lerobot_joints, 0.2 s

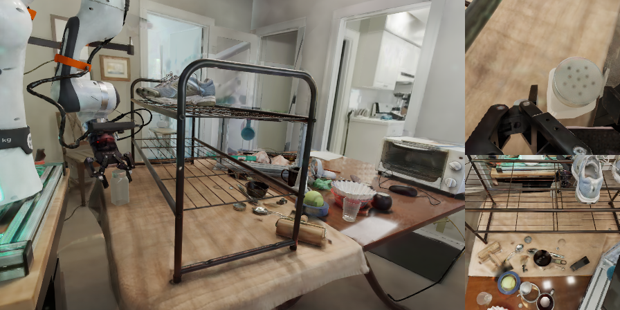R joints 31 28 20 -150 -66 130 1, 232 161 68, 26 -59 -77, -92 -40 0, 72. Camera 201 -661 358, 45 86 -23, 89 -45 7
{"j1.pos": 31.5, "j2.pos": 27.9, "j3.pos": 20.2, "j4.pos": -150.0, "j5.pos": -65.6, "j6.pos": 129.7, "j7.pos": 1.0, "grip.pos": 81}

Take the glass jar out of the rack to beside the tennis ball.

{"j1.pos": 24.0, "j2.pos": 20.5, "j3.pos": 18.9, "j4.pos": -156.5, "j5.pos": -70.9, "j6.pos": 143.4, "j7.pos": -3.8, "grip.pos": 80}
